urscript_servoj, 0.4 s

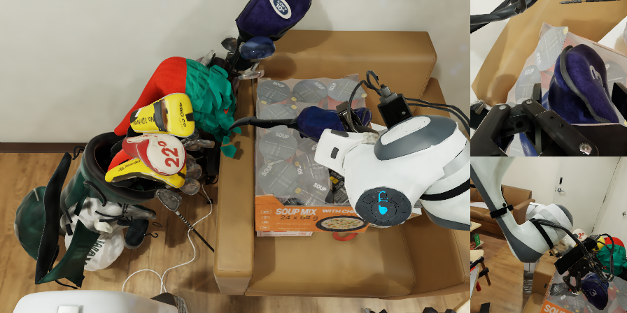R joints -9 11 -6 -132 -115 152 5, 589 -204 273, 55 -59 -60, -79 -14 -60, 74. Camera 389 243 906, 38 -24 -89, -54 -84 0
servoj([-0.1539, 0.1993, -0.1110, -2.2956, -1.9987, 2.6550, 0.0939])
rq_move(42)

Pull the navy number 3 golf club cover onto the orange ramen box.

servoj([-0.1700, 0.1937, -0.1003, -2.3047, -2.0335, 2.6495, 0.1296])
rq_move(156)
